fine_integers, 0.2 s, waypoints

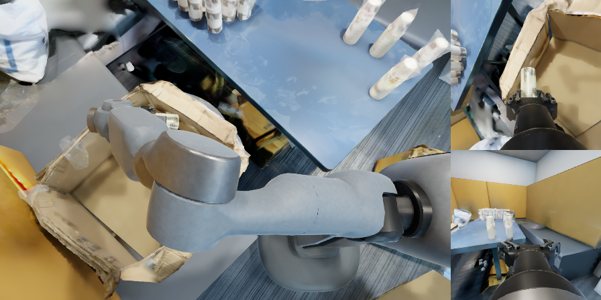R 305 -441 444, 89 39 -25, 41 -91 2, 103. L 315 713 313, 40 2 -92, -91 9 -40, 51. Camera -23 470 1091, 28 0 -96, -1 -100 0
30533,-44069,44365,-22537,-5019,-17580,10320,31452,71319,31289,-18974,20568,-3717,5068

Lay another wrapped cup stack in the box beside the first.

30533,-44069,44365,-22537,-5019,-17580,10320,30726,75049,27065,-20888,18308,-4046,4036
